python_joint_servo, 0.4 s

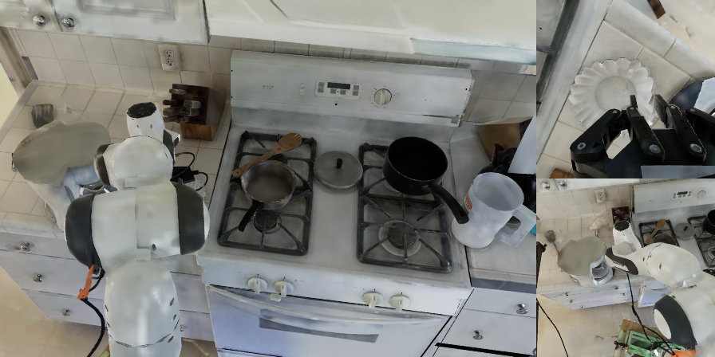R joints 28 21 12 -114 -8 135 -8, 469 386 78, 0 0 -100, -81 59 0, 31. Camera -83 -271 1201, 53 30 -79, 51 -86 1
arm.servo_j([0.480, 0.371, 0.218, -1.991, -0.138, 2.355, -0.139])
arm.gripper.move(0.031)

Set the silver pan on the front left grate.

arm.servo_j([0.389, 0.308, 0.216, -1.971, -0.066, 2.271, -0.210])
arm.gripper.move(0.039)
